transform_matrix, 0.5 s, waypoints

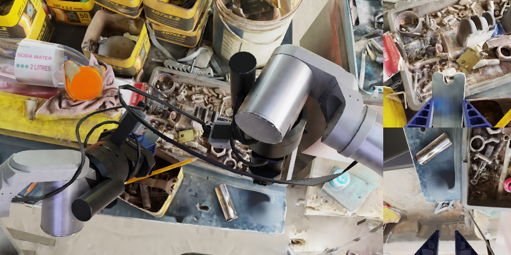R 335 -111 206, -10 -6 -99, 98 -16 -9, 19. L 385 140 133, 60 -30 -74, -46 -89 -1, 33. Camera 130 13 949, 34 4 -94, 12 -99 0
right matrix: 0.155 0.983 -0.099 0.335 0.985 -0.162 -0.065 -0.111 -0.080 -0.088 -0.993 0.206; gripper: 0.019
left matrix: 0.648 -0.463 0.604 0.385 -0.349 -0.886 -0.305 0.140 0.677 -0.013 -0.736 0.133; gripper: 0.033

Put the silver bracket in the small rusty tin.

right matrix: 0.155 0.983 -0.101 0.335 0.985 -0.161 -0.064 -0.112 -0.079 -0.089 -0.993 0.207; gripper: 0.020
left matrix: 0.652 -0.465 0.599 0.383 -0.350 -0.885 -0.307 0.139 0.673 -0.010 -0.740 0.123; gripper: 0.026
